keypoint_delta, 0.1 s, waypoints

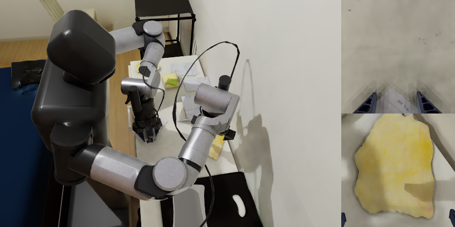R 165 769 478, 12 96 27, 90 1 -44, 103. L -97 866 510, 6 96 -26, -98 1 -20, 42. Camera 879, 0 80 60, 100 0 0

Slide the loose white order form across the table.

R500500501498501503505500496 L501504524493500504502501506
